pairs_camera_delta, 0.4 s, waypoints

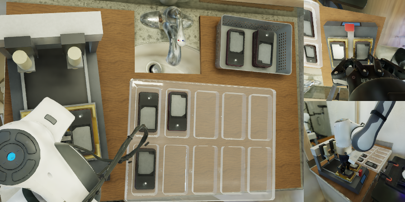R -253 88 723, -23 6 97, -96 12 -24, 55. Camera 868, 23 -7 -97

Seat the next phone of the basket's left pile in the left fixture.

position x=-5 y=-2 z=+6 rotation rx=-0.4 ry=-0.2 rz=-0.1 grip=-40
